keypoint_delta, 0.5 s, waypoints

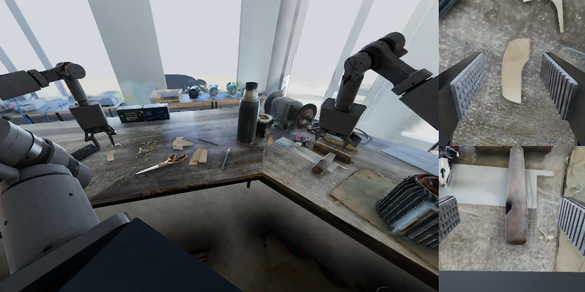R 425 323 476, 38 86 33, 65 0 -76, 81. L -544 407 588, 0 100 0, 84 0 54, 49. Base. Head 29 36. Camera 460, 0 58 82, 100 0 0

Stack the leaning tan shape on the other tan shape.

R500500500500500500500500500 L602485555513502467482500543 B500500500 E500500
